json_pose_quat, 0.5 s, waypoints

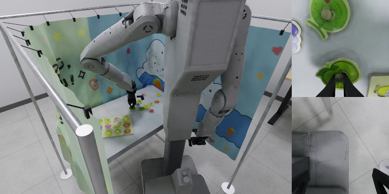R 85 -210 -210, 39 0 -92, 0 -100 0, 89. L 339 298 43, -1 0 -100, -100 -4 1, 11. Base. Head 17 69. Camera -868 325 968, 82 -10 -56, -12 -99 0
{"right": {"position": [0.085, -0.210, -0.210], "rotation": [0.002, -0.980, 0.002, -0.198], "gripper": 0.089}, "left": {"position": [0.339, 0.298, 0.043], "rotation": [0.004, 0.721, -0.693, -0.005], "gripper": 0.011}, "base": [0.000, 0.000, 0.000], "head": [0.303, 1.204]}

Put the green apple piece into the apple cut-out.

{"right": {"rotation": [0.002, -0.980, 0.002, -0.197]}, "left": {"position": [0.354, 0.306, 0.070], "rotation": [-0.006, 0.741, -0.672, 0.012], "gripper": 0.000}, "head": [0.303, 1.205]}
